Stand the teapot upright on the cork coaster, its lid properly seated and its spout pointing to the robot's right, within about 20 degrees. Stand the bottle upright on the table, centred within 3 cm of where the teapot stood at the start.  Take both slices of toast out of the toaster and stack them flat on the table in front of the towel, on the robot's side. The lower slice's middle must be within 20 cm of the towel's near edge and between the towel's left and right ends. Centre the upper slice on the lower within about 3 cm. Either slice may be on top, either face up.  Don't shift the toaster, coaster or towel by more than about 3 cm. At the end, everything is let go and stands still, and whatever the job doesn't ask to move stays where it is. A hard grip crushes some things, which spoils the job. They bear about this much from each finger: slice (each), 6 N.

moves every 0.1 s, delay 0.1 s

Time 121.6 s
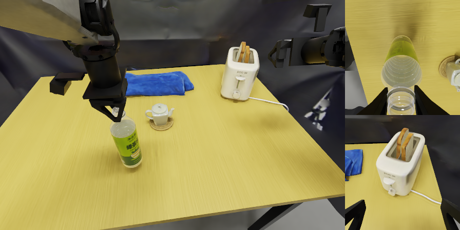C544 R584557372493548587600500508090e668559257 L465572320499600500492500600031e427457240 E495544

L478498495e500495487
R500505500 L482498495e505493489
L475498493
L467498492
L472506493
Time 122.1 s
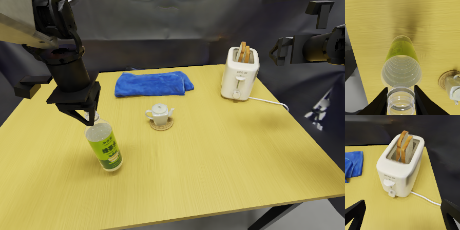C544 R584556372493548588600500508090e668558257 L450572318498600500492500600031e424456234 E495544

L481512494e503497499
L492515496e512495506
Re501492499 L497515497
Re501492499 L504512498
R500494500 L502510497
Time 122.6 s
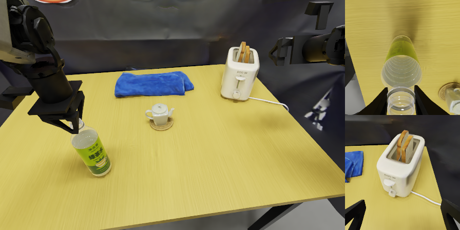C544 R584557372493548587600500508090e668557257 L442578316499600500492500600031e423456233 E495544

R500493500 L501505498e509496505
Le510496503
R500505500 L501499499499501500537
L500499499500500500537
L500500498500500500524
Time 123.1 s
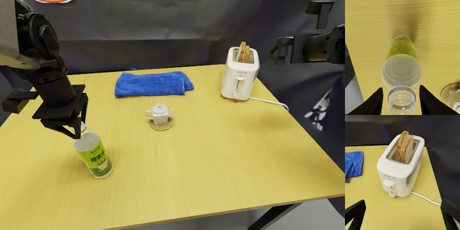C544 R584556372493548588600500508090e669556257 L443580316499600500492500600043e425456235 E495544

hold
hold
hold
hold
R498500510499501500495 L501489500
R495502520497503500495 L501480500
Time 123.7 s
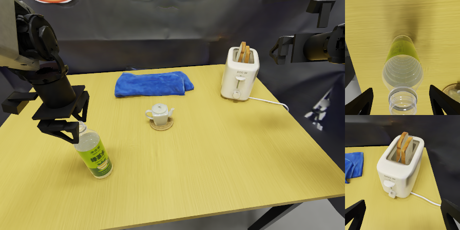C544 R584555372493547588600500508088e668556258 L443580315499600499492501600067e425455234 E495544

R491504530495504500486 L497469501
R485505534494504500489 L493462502503500500500e515487474
R486504534495504501495 L492462502504500500500e518486474
R488498538495506501488e480461533 L482473497506500501508
R489492544496507500488e475453536 L473483495509500501508
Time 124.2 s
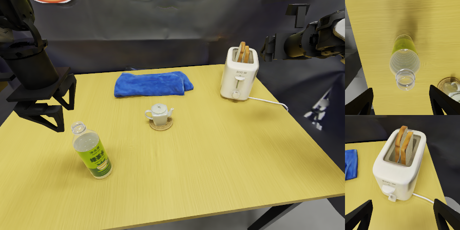C544 R578560384498555583600500502069e658554270 L437566316500600501493499600069e425450227 E495544

R489491551495509500494e469448540 L465490490509499501500
R489491543496507500500e472455535 L480493493505500500500e503495481
R487494548495508499489e467453539 L481494494506501500507e507495483
R487493553495509499489e461454541 L474495493508501501507
R486490555495509499494e456456543 L465495488508500501500
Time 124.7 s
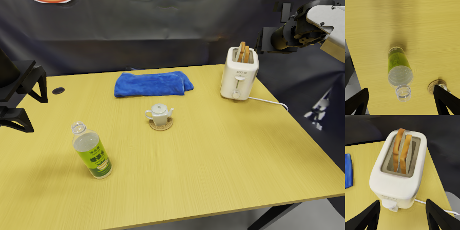C544 R576562397504561579600501494051e651543280 L424562313498599514493486599079e425449215 E495544

R488488540497506499500e466468531 L479494494506500500500
R487491536497505500491e467478528 L483495495506500500506e500499485
R490497536496505500491 L477496494508501500506e500499482
R492503538496505500495 L466496489508500501500
R493504523497503499500 L481494495505500501500
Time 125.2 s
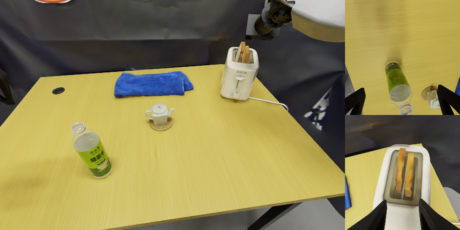C544 R573559417513565575598501482038e637532293 L409561309497597526493474596086e422449205 E495544

R495508519497502499500 L491496498503500500500
R498511520496502500500 L493498498503501500500
R504511523497503500500e482515515 L491498497503500500500
R500510518497502500500e485517514 L491498497503500499500
R499514514497501500500 L494498499
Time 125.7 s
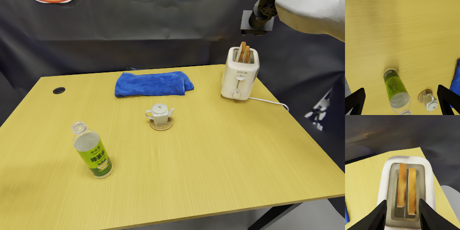C544 R577561427516568572597501478038e631533300 L406561305496595532492468595086e424451198 E495544

R498514507 L497499499e504497500
R499506506 Le507496503
R500504507499501500500 L499498501
R501504508e492512507
R498505507e492514507
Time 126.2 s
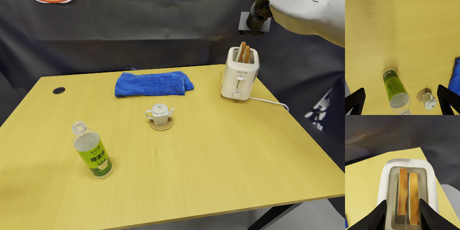C544 R577563431517569570597501476038e627536303 L405561305497594533493467594086e424451197 E495544

R499512506
R501513506497500499500
R500508505
R497503503
R496502500 Le504497501
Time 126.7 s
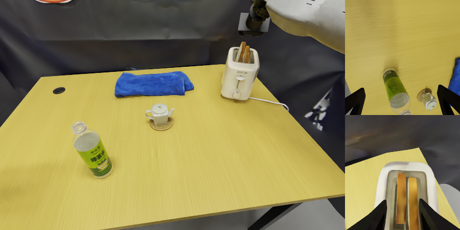C544 R578565434518570569597500475038e625539305 L405561305497594533493467594086e424451197 E495544

R497502500 Le504497501
R498502500e498505502
R498502500e498505502
R499503500
hold
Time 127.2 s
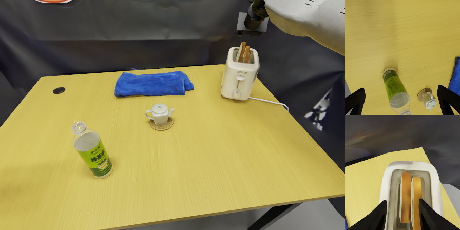C544 R577566434516571569597500476038e624541305 L405561305498594533493467594086e425451198 E495544

R500498500
R499498500
hold
R502503507500502499500
R503506515500503499500
R502512517
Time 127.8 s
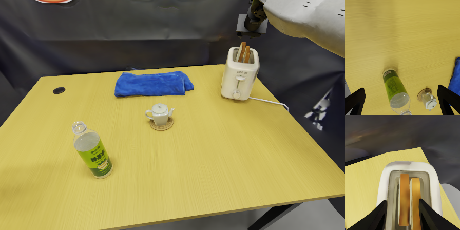C544 R578567435518571568597500475038e624541306 L405561305497594533493467594086e425451198 E495544

R500515516500502500500e485519509
R501517511e490521506
R502525507
R501517503499500500484
R500506502500500500484
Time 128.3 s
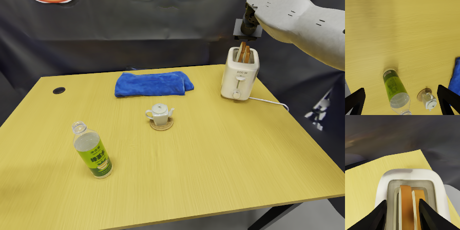C544 R579574442521571568596499472034e617547309 L405561305497594533493467594086e425451198 E495544

R498499501500500500493
R497496502
R498499502
R499503502
R500506502
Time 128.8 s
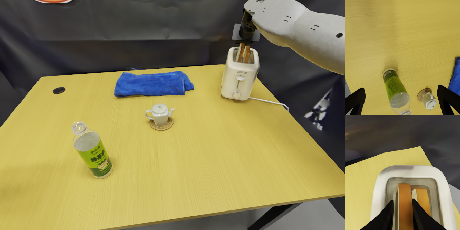C544 R579577442521571567596498472022e616549310 L405561305497594533493467594086e425451198 E495544

R501507502
R500505501e501507500
R500503500e501506500
R499503499500500500487
R500500500500499500487
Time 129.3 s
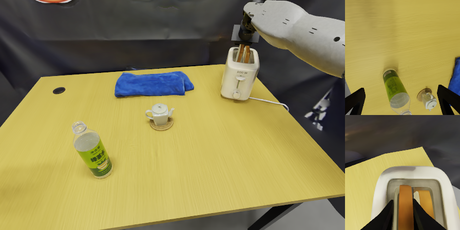C544 R579578443520571568596499472018e616551310 L405561305497594533493467594086e425451198 E495544

R501498500501500500495
R501498500
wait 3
R500491500
R500484500
R499474500
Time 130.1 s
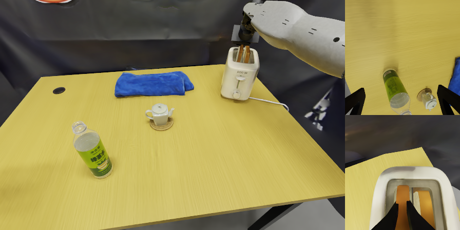C544 R579578443521570568596499472009e616550310 L405561305497594533493467594086e425451198 E495544

R500465500
R499454501
R498450501
R498451501
R498453501
